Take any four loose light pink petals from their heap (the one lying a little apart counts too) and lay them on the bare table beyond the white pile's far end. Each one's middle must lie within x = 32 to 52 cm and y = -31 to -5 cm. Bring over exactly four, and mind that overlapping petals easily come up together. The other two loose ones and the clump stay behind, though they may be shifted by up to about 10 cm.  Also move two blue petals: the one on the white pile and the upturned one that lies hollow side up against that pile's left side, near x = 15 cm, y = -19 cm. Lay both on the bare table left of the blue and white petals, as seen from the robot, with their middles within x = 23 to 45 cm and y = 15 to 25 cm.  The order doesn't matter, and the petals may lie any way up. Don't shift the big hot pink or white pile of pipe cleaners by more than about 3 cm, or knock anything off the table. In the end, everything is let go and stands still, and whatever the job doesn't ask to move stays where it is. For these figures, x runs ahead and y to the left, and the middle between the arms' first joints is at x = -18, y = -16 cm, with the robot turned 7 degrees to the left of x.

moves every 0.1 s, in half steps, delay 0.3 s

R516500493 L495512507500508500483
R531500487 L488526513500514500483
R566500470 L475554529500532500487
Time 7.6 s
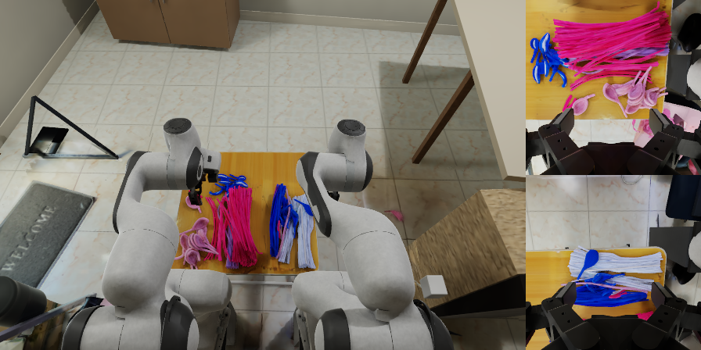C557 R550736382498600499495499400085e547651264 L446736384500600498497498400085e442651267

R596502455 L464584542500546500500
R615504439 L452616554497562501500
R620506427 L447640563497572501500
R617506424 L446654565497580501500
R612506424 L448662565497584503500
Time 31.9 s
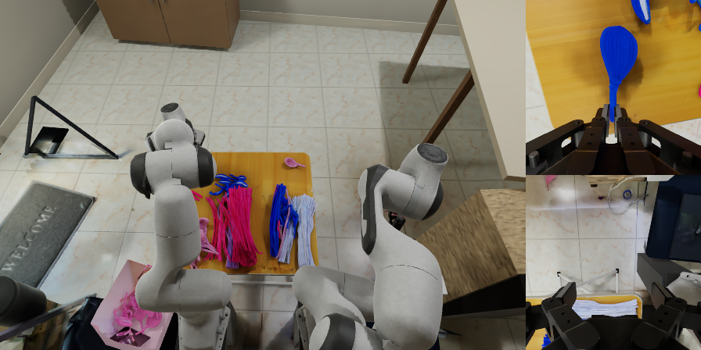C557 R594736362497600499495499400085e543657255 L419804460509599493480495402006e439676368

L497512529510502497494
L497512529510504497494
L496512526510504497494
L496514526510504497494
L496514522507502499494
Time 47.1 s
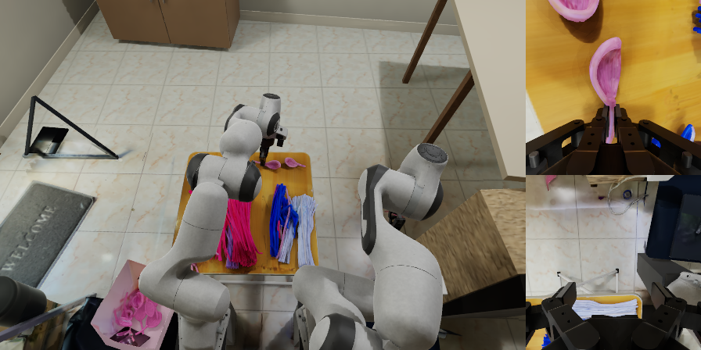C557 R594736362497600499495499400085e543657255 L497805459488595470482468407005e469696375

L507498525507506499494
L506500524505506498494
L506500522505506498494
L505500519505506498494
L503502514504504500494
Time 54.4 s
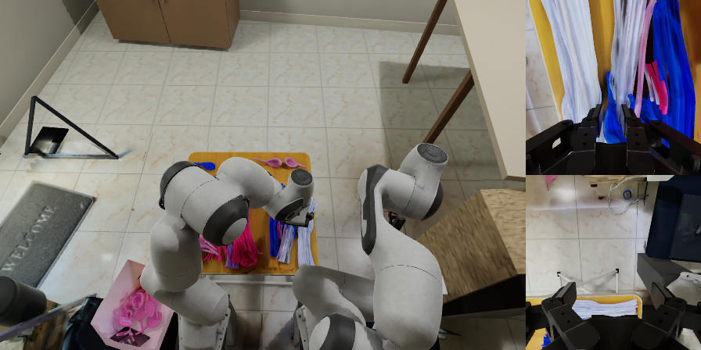C557 R594736362497600499495499400085e543657255 L527798382501600498401501517022e466652332

L504502506506498502500
L503500503506498502500
L501500503506498502500
hold
hold
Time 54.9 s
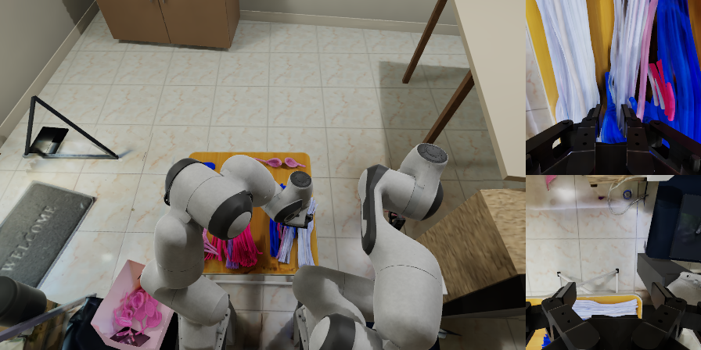C557 R594736362497600499495499400085e543657255 L527802382501600498401501516022e467654336

hold
hold
hold
hold
hold
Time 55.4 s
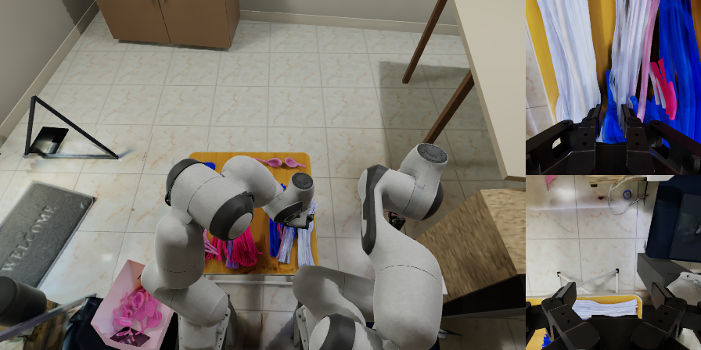C557 R594736362497600499495499400085e543657255 L528802383500600500401500516022e468654336

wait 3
L498500499500500500478
L498500499500500500478
L498500499500500500481
L498500499500500500486
L498492499500500500487
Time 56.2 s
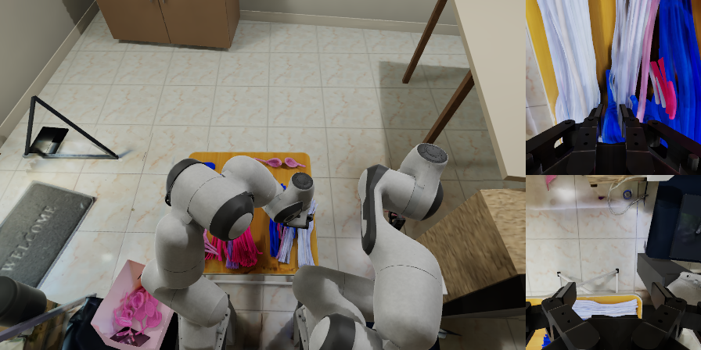C557 R594736362497600499495499400085e543657255 L528802383500600500401500515016e468654335

L498486499500500500487
L498462499
L499438497
L497412497
L492396493
L489416489
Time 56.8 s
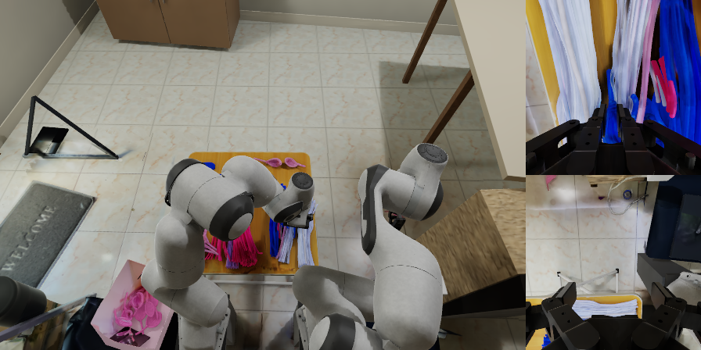C557 R594736362497600499495499400085e543657255 L528800384500600501401500515012e467653334

L487442488
L486470486495502502490
L487488484492502503490
L490494483490502503490
L491494485493502501490
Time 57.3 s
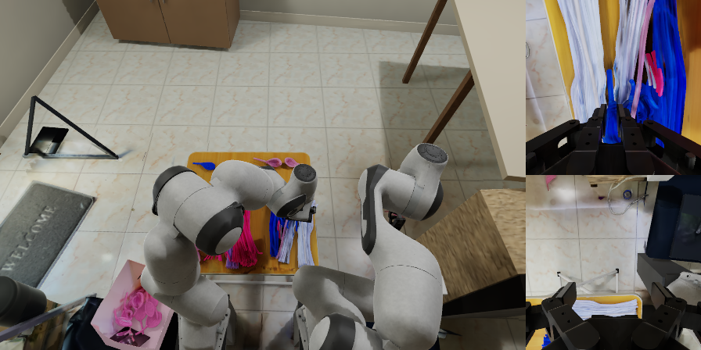C557 R594736362497600499495499400085e543657255 L529788385500600504401500514012e463649327

L495492491496502500490
L496490494
L497492497
L499494497
hold
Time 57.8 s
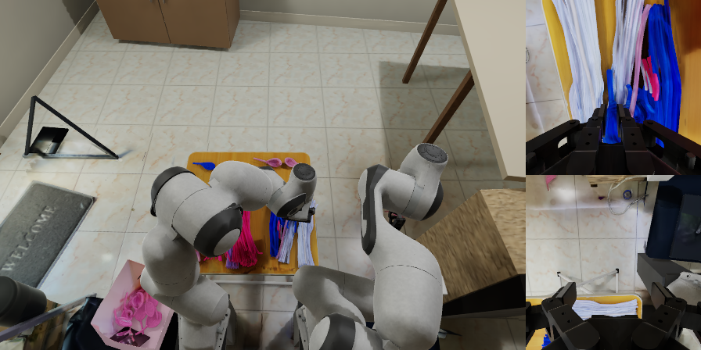C557 R594736362497600499495499400085e543657255 L528788383500600501401500515012e463648326

hold
hold
hold
hold
hold
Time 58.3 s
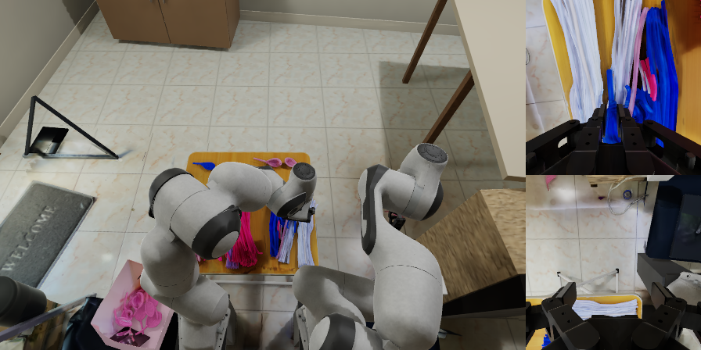C557 R594736362497600499495499400085e543657255 L527787382500600501401499515012e462648324

L496486505498498499490
L490470509498494499490
L468438521496488499490
L451410532494484498490
L414398554494478498490
L385394570495472496490
L361418584493470495490
L348442590491468494490
